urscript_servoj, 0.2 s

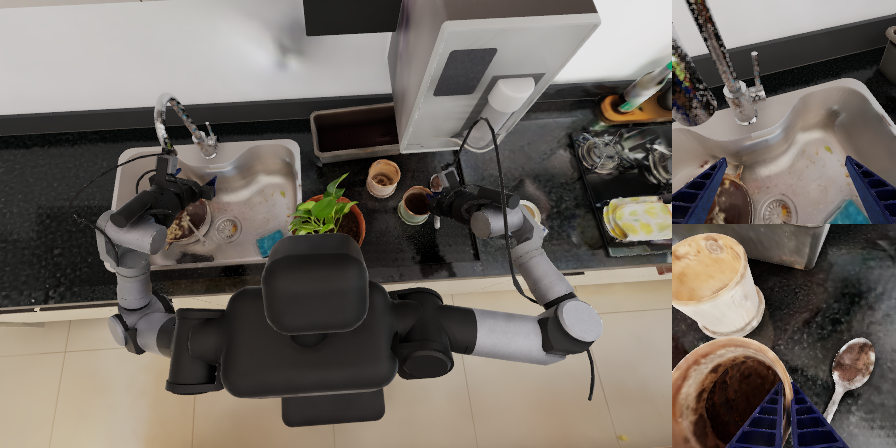R joints 27 -87 -22 -117 -99 38 -104, 386 -366 85, 62 35 -71, 42 -90 -7, 8. L joints -15 47 28 -132 59 87 83, 443 310 201, 79 -23 -56, -28 -96 -1, 103. Camera -6 -50 1058, 31 -2 -95, -7 -100 0
servoj([0.4633, -1.5134, -0.3845, -2.0494, -1.7241, 0.6611, -1.8236]) # right
rq_move(235) # right
servoj([-0.2602, 0.8284, 0.4912, -2.3050, 1.0334, 1.5106, 1.4427]) # left
rq_move(0) # left

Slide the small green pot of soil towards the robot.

servoj([0.5487, -1.4600, -0.4996, -2.1115, -1.6990, 0.7022, -1.8045]) # right
rq_move(255) # right
